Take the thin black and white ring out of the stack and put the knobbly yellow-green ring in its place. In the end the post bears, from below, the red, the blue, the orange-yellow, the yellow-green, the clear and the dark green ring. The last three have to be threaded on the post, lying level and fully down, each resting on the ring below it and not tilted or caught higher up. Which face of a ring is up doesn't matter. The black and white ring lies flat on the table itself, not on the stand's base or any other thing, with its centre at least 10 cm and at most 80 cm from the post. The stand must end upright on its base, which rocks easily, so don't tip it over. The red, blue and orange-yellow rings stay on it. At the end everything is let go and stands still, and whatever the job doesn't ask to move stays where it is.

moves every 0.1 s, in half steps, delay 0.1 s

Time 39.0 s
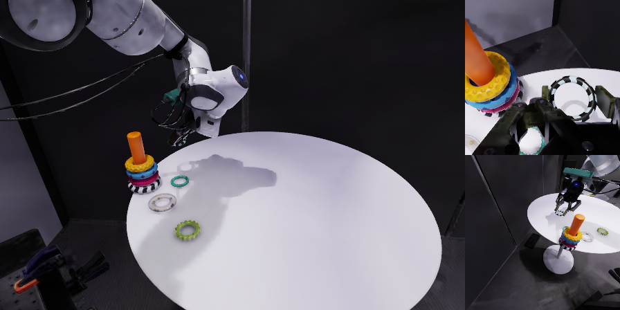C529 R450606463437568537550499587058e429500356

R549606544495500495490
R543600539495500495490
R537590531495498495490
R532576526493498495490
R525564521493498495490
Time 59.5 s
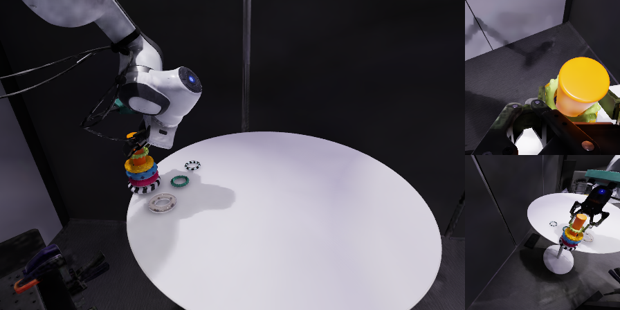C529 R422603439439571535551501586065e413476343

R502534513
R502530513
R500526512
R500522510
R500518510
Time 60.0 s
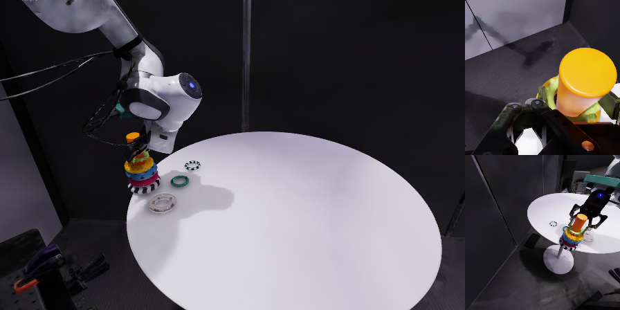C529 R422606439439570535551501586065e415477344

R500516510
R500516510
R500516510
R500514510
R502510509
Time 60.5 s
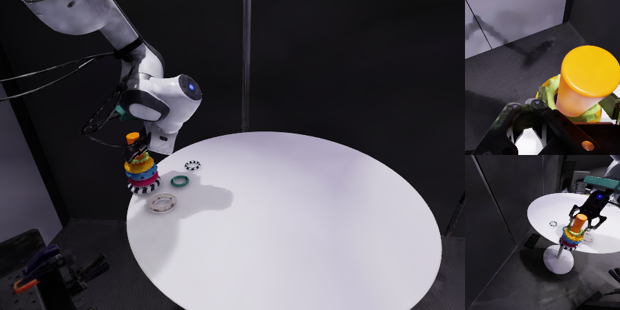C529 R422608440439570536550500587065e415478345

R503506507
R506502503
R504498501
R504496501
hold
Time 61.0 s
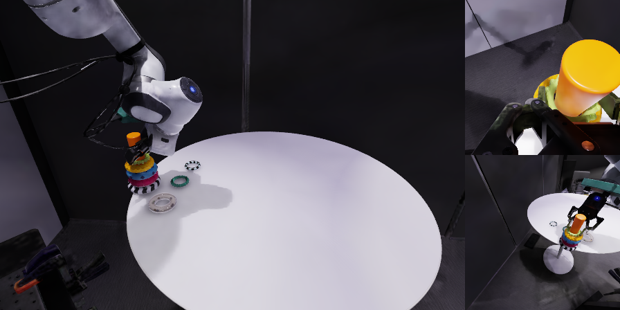C529 R422609440439570536549499587065e416479346

hold
R496498497
R496498497
R496498497
R498498498
R498498498
R498498498
R498498498
R498498498
R498498498
R498498498
R498498498
R498498498
hold
R498498498500500500514
R498498498500500500513
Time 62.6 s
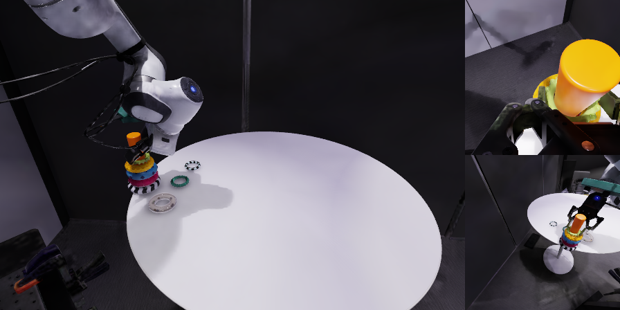C529 R422609440438570536549499587065e416479346

R498498498500500500513
R500498498500500500507
hold
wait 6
R507482493498500500508
R517466487498500500508
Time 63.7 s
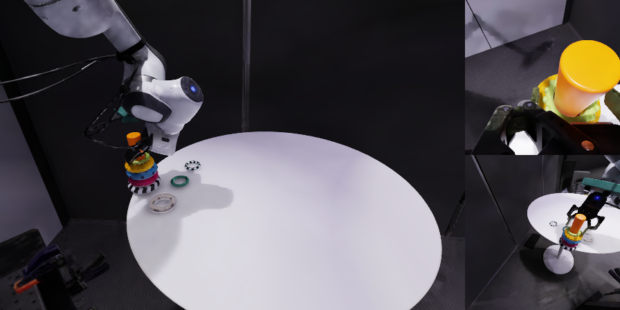C529 R422608440438570536549499587079e416478345

R542468473498502500507
R565476459
R579488448
R561498457
R557516456
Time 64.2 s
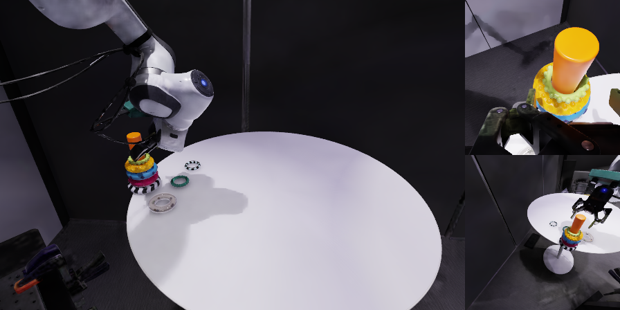C529 R432603434439570537552500586086e416476342

R553532455
R559544448500494498500
R546544460500494500500
R545556458500494500500
R543566455500494500500
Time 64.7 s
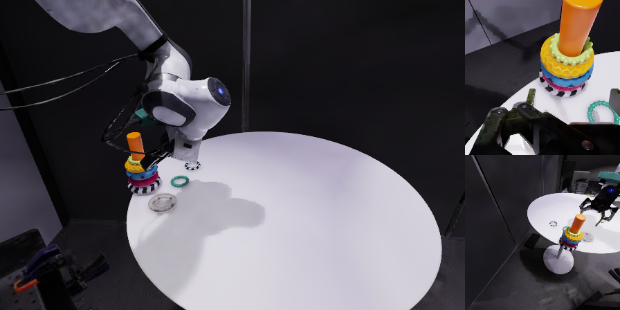C529 R441606426439570537552500585086e419477340

R546574452500494500500
R540564463500494500500
R542566463500494500500
R541564465500494498500
R541562467500494498500
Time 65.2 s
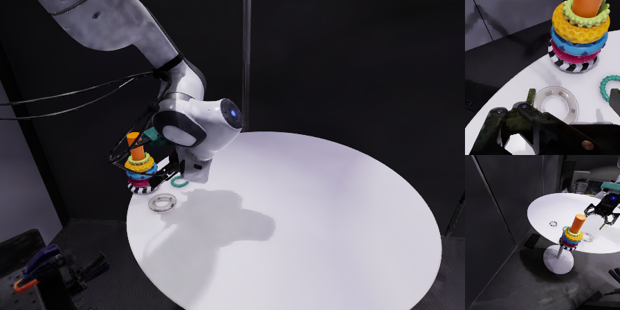C529 R447615417439570537552500585086e424481339

R538560471500494498500
R535552478500494498500
R530546483500494498500
R527542487500494498500
R524538490
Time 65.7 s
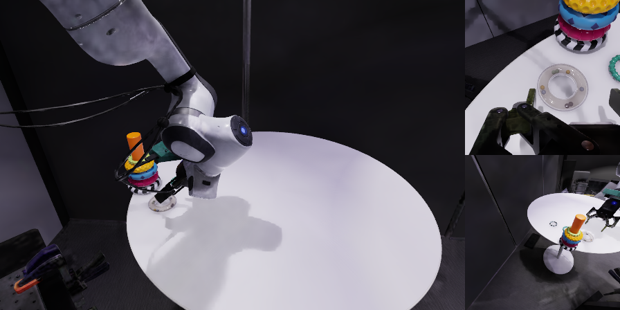C529 R451622411439570537552500586086e429484339

R522536490
R522536492
R520534492
R520534492
R518532493
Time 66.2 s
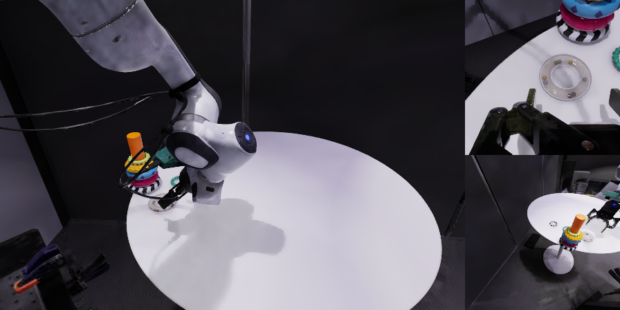C529 R453624408439570537552500586086e430486339

R515528497
R515524499
R512522500
R512522502
R510520502
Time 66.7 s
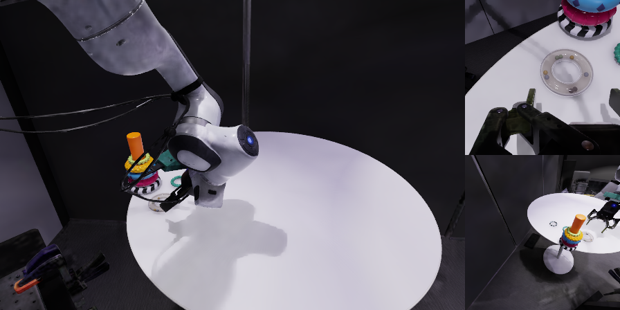C529 R455626407439570536551500586086e431487339

R506514503
R504508503
hold
R497496504
R498494502
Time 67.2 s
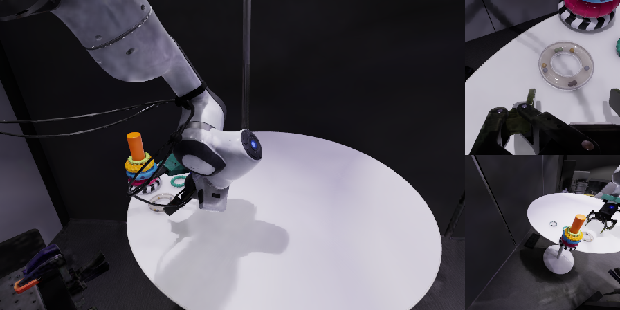C529 R456629408439571535550500587086e433490339

R496496499
R498496498
R498496498
R498496498
R498496498
R496496497
R496496497
R496496497
R498496498
R496496497
R496498497
R496498497
hold
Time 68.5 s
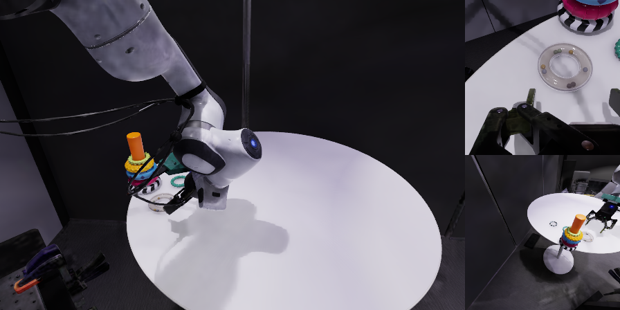C529 R456628408439570536549499587086e433489339

hold
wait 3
R486516508
R471530515500500502500
R459540523
R457548533
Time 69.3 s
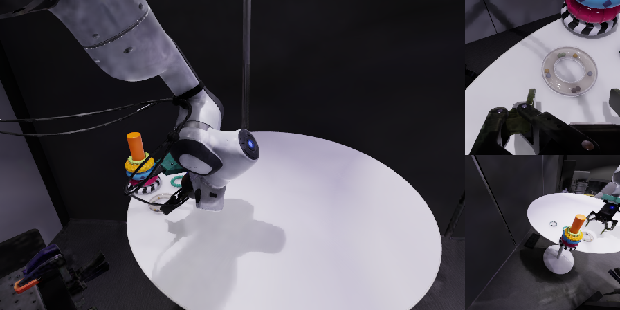C529 R453628408437570535549500587086e433489339

R472544529
R476536530
R478530528
R478524528
R477522526
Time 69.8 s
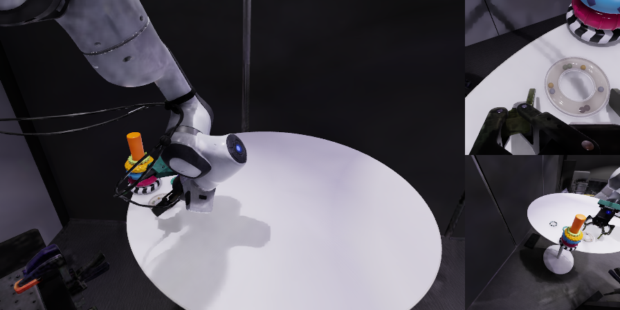C529 R446632411437569534548501588086e433490341

R481522523
R484520521
R488518520
R488518520
R488518520
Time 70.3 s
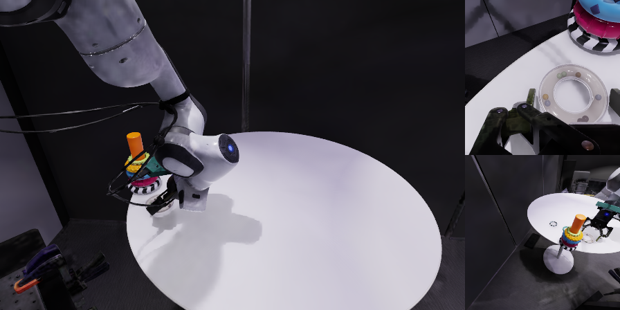C529 R441633413436569534548501588086e432490343

R496516520
R503514519501504496500
R507514516501504496500
R507512516501504496500
R507512516
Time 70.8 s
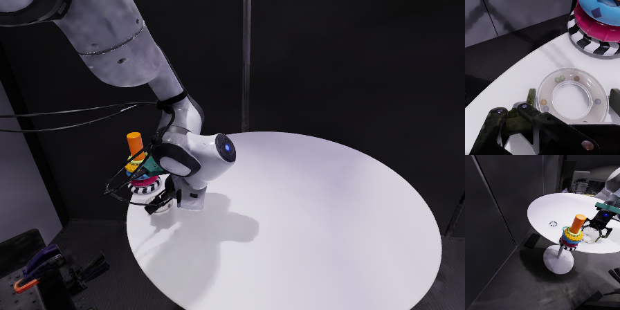C529 R440633414437570534548501588086e432490343

R505512515
R505512515
R505512515
R504512513
R505510507
R506510503
R506508499
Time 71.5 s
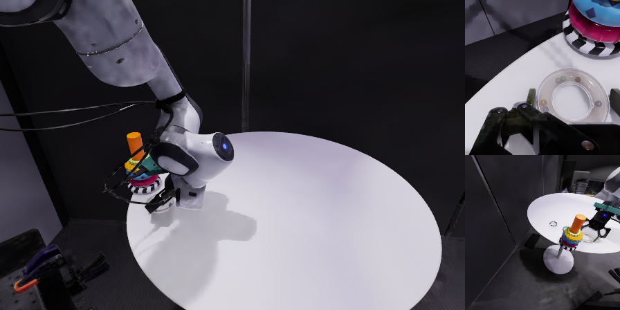C529 R441634416438571535549500587086e431491344

R506506499
R504502501
hold
hold
hold
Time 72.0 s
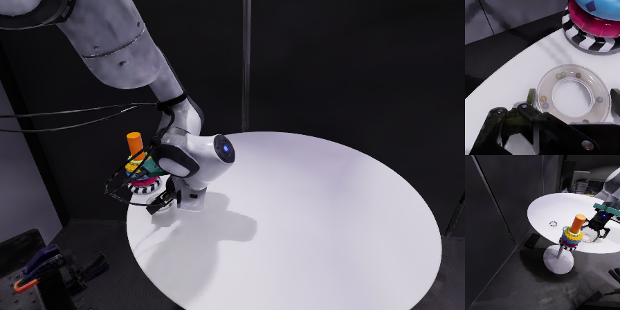C529 R441635416439571535550500587086e432491344

hold
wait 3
R500498500500500500460
R498498500500500500460
R498500500500500500460
R498500500500500500460
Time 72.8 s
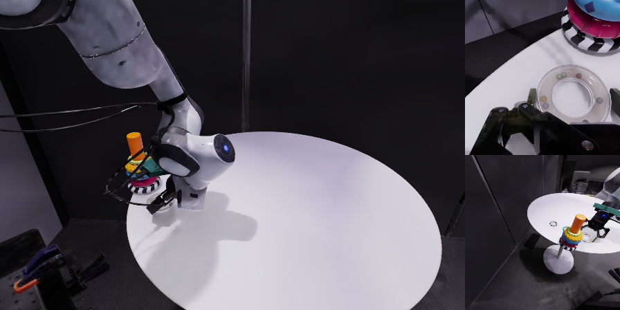C529 R441635416439571535550500587085e432491344

R498500498500500500460
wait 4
R498478498
R498456500
R497414506
R496376509
R493346513
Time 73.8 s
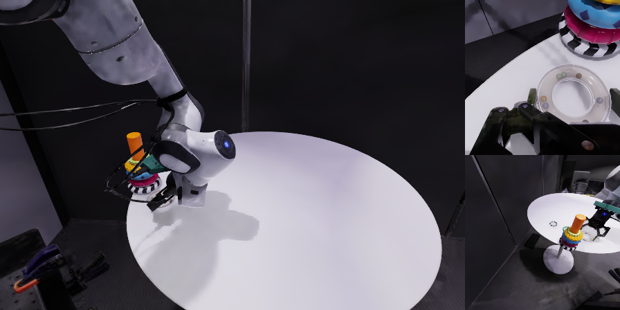C529 R442631417438570536549498587085e430489344

R491332515
R488332512494502501490
R484336509492500500490
R482344509492500500490
R480348508490500498490
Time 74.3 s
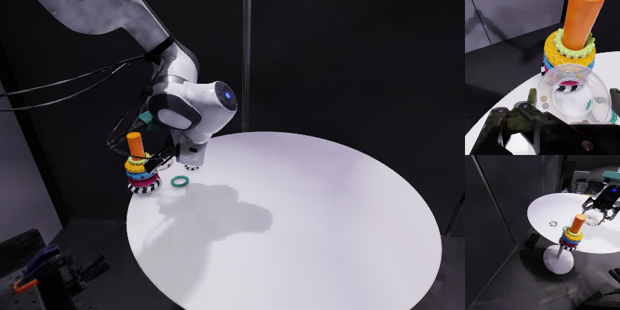C529 R442602424438568538550497587085e419476338

R457370522490500498490
R432390534490500498490
R421434540490500498490
R422472536492500499490
R436496528492502499490
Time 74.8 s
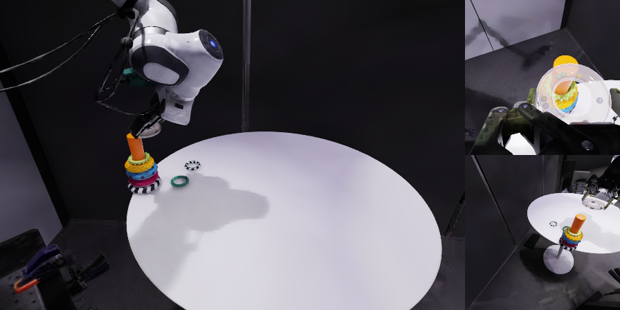C529 R434581432438569536548497588085e408469334

R455508524494506499490
R470508519494508499490
R481508517496508497490
R485508515496506497490
R489510516496506497490
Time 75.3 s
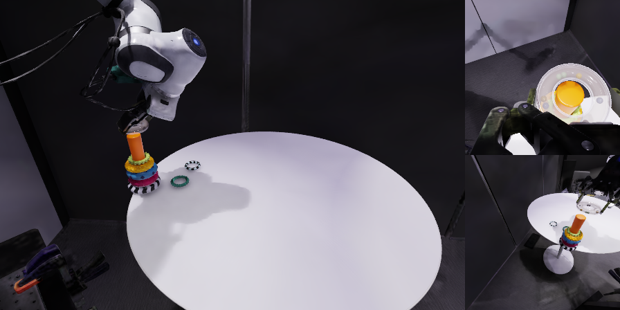C529 R425582437437569535547498588085e405468335

R489510516494506497490
R490512519494506499490
R490512519496506499490
R492512519496506499490
R497508516496506497490
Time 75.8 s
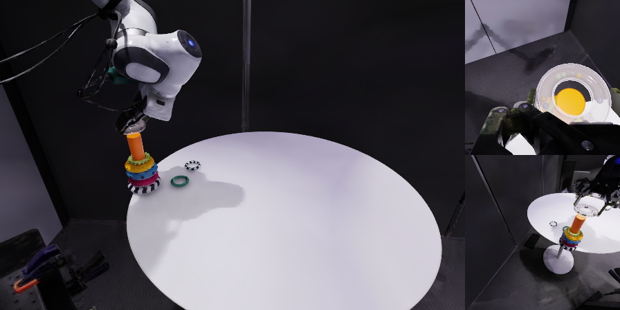C529 R422583439437569535547499588085e405468336

R502506513496506497490
R504502509496506497490
R504502509496506499490
R505502507496506499490
R505502507496506499490
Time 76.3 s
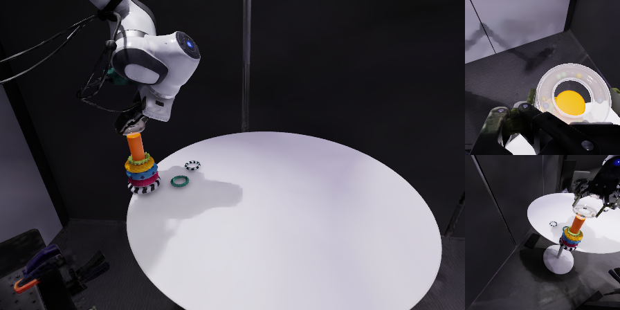C529 R421583440437569535547499588085e405469337

R505502507496506499490
R503500505
hold
hold
R504500499
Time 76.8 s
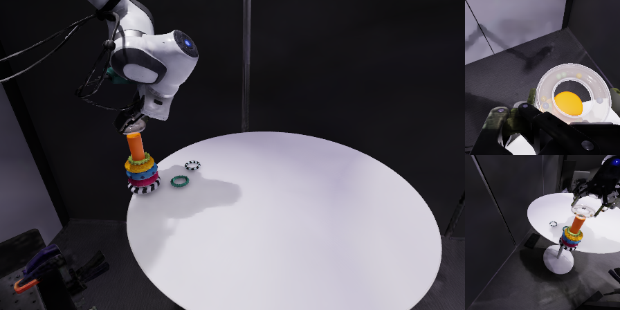C529 R421584441438570536550500587085e405469337

R504500499
hold
hold
hold
hold
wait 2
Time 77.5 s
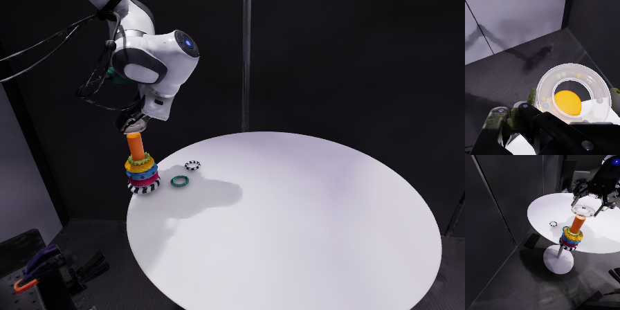C529 R422583441438570536550500586085e405469337

R499514494
R498526491
R498534491
R500538492
R499536494
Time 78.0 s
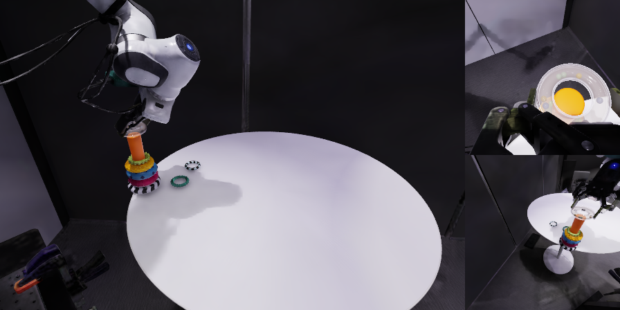C529 R422586440438570535550501586085e407470338

R499534496
R498534498
R500536500
R502548502505498497490
R501556504505498497490
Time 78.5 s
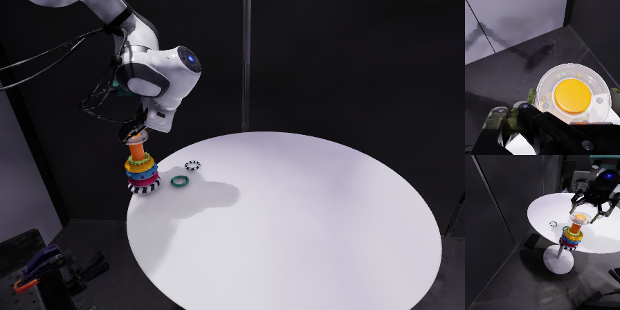C529 R422593440438571535551502586085e410472340

R501556506507498497490
R501550506507498497490
R502542509506498499490
R502532511506500499490
R502524511506500499490
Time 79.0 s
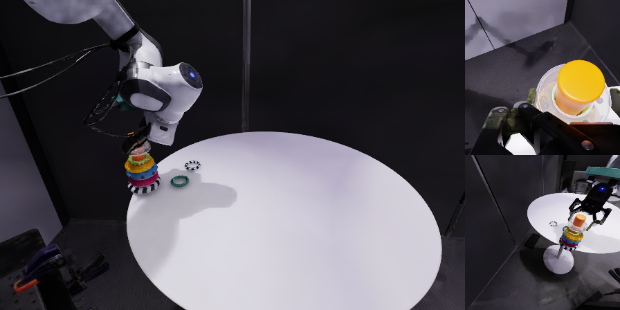C529 R423602440438571534550502587085e413475343

R500520508
R499518506
R497520504
R496518501
R496514501
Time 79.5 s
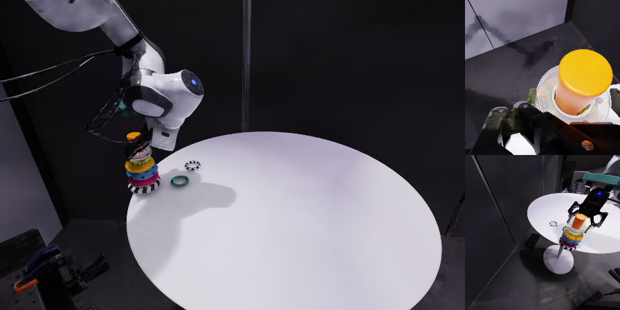C529 R423606440438571534550502587085e415477344

R496510501
R496506501
R496504501
R496502501
R496502501
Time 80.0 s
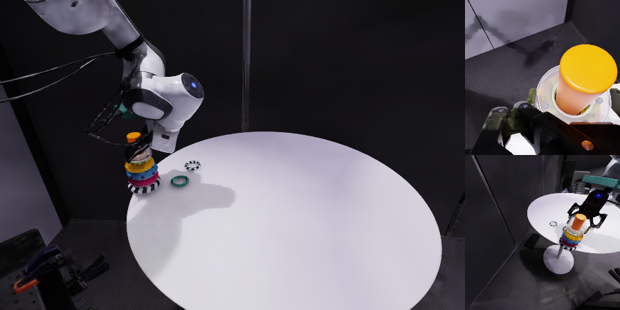C529 R423606440438570535550501587085e415478345

R496504499
R495504495
R497502495
R499500496
R499500494
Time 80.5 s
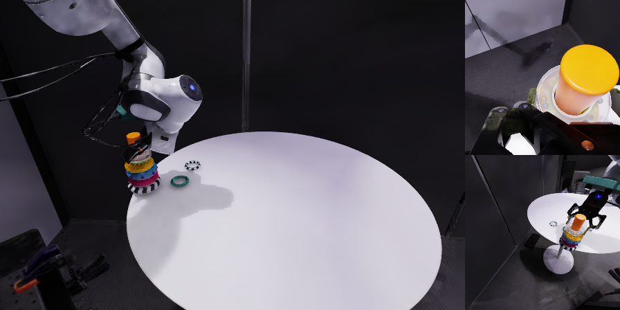C529 R422607440438570536550499587085e415478345

R501498494
R501498496
R499498496
R499496496
R499496496
R501496496
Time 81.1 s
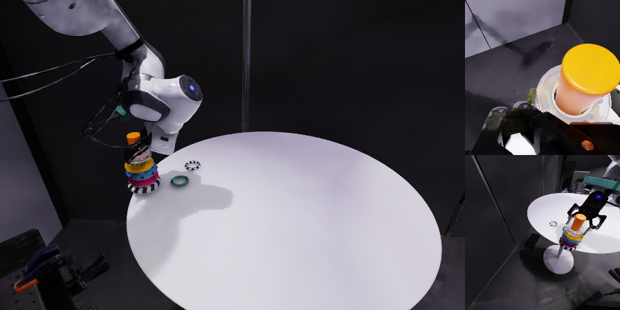C529 R422607440439570536550499587085e415478345

hold
hold
hold
hold
hold
R500500502498500502514
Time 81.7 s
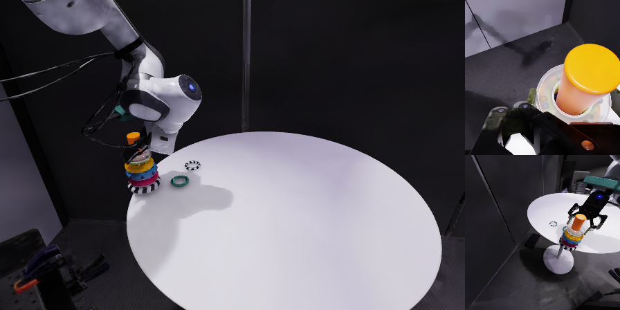C529 R422607440439570536550499587085e415477345

hold
hold
hold
hold
hold
hold
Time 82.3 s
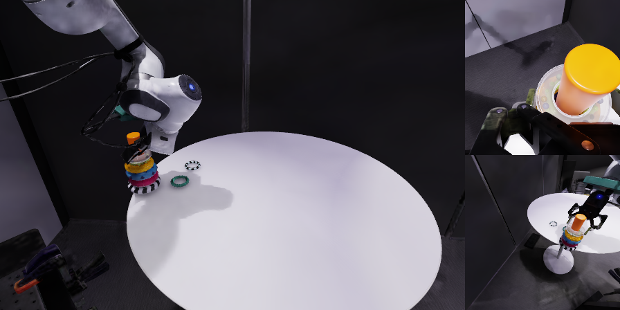C529 R422607440439570536550499587087e415477345

hold
hold
hold
R500484500
R498468498
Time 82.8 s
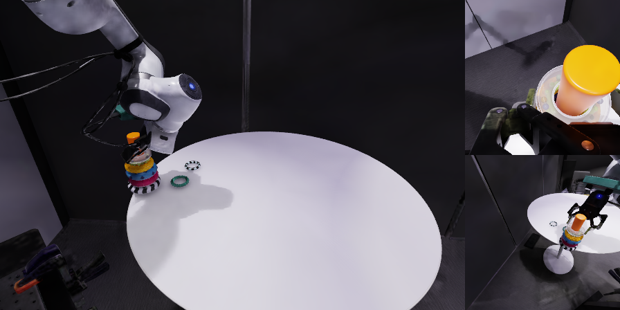C529 R422607440439570535550500587087e414477345

R506458489
R516450483
R541460467
R562472455
R564484453
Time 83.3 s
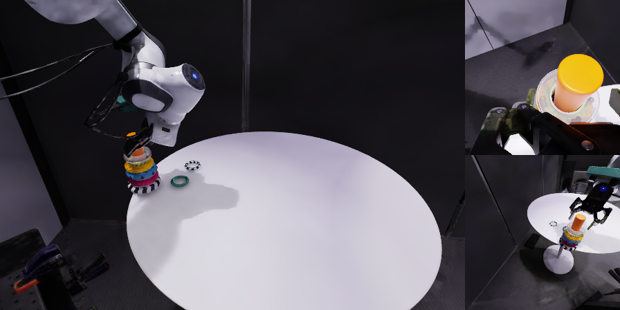C529 R425600438438571535550500587087e413475342

R572504463
R576520478
R573530490
R569550511506496501500
R566568527506496501500
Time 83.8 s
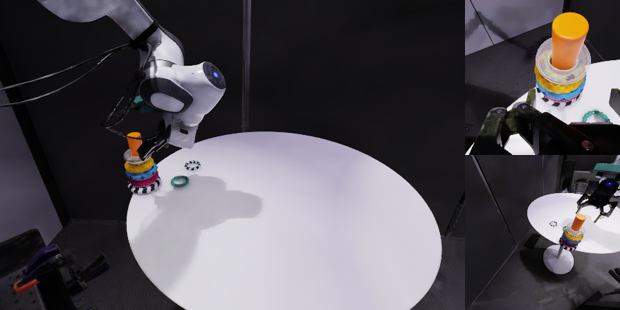C529 R439601431440572535551502586087e417476341

R562576536506496501500
R559578542506496503500
R556572539508496501500
R548562536508496501500
R541552532508496501500
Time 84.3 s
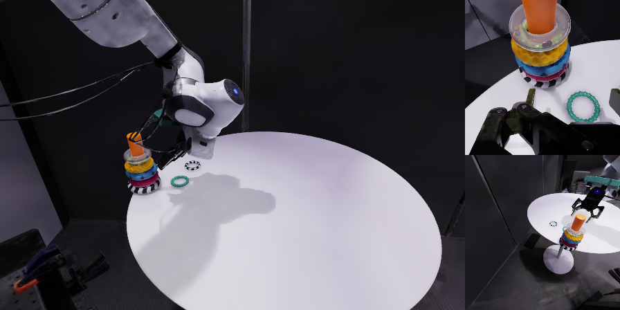C529 R450612436440572535551502586087e426487346

R534542527506496501500
R528534524506496501500
R523530519506496501500
R519528516506496501500
R516526513506496501500
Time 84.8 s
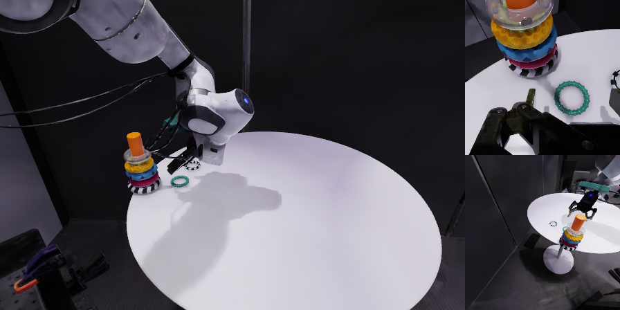C529 R454617439439572535551501586087e430493349

R516526513
R514526513
R512522510
R509518508
R505514507
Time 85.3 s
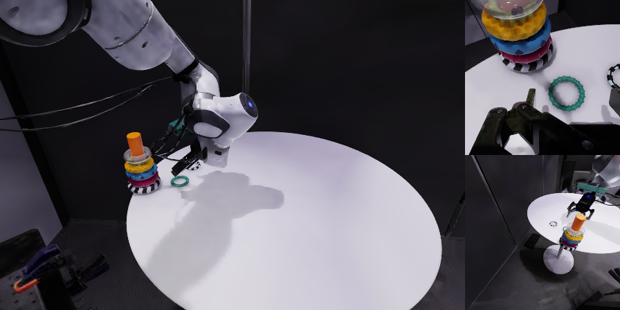C529 R456620440439571535550501586087e432497350

R503512505
R501512504
R501510504
R502508502
hold
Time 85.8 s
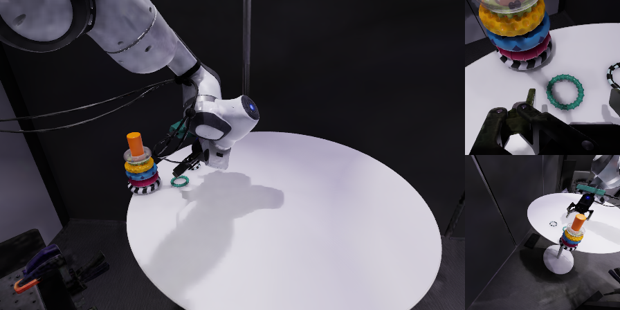C529 R457622441439571535549500587087e433498351

hold
R500496502
R500494500
R500496500
R498496500
R498496500
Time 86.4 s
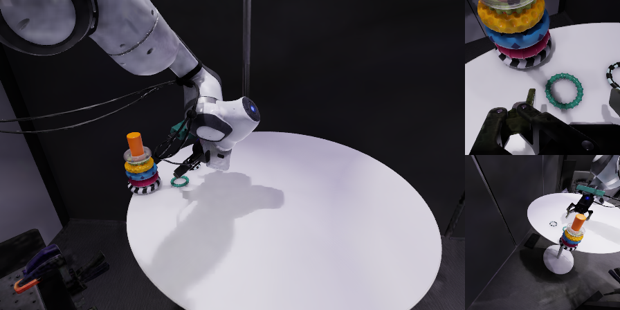C529 R457622441439571535549499587087e433499351

R498496502
R496498501
hold
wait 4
R487514504
R474528507498502502500
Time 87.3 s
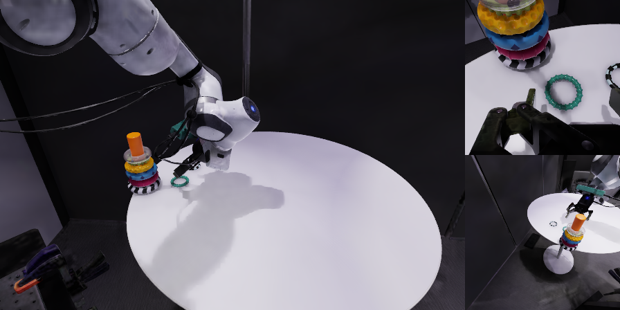C529 R457621441438570535549499587087e433499351

R467542514
R468550518
R474550519
R484540517
R495536515499502494500
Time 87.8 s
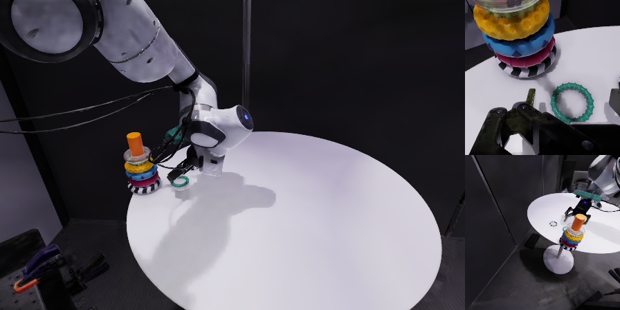C529 R451626443436569535549502587087e433501352

R505532515501502492500
R510528514501502492500
R510528514501500492500
R510530514501500494500
R512532514501500494500
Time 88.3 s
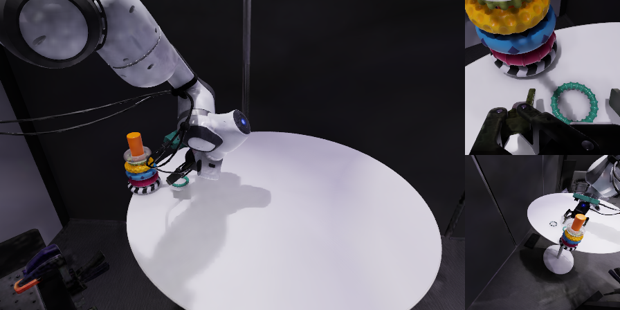C529 R450630443437569535549501587087e434503353

R511530516501502494500
R510528514499502494500
R506524511
R506520511
R508516514
